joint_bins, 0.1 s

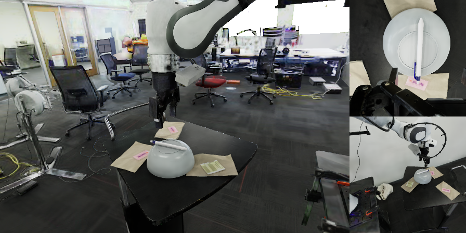R joints -22 28 27 -101 -17 128 12, 663 29 164, 3 0 -100, 0 100 0, 88. Camera 362 538 449, 43 -80 -41, -89 -45 -5

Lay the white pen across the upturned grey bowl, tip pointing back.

128 128 128 128 128 129 128 255
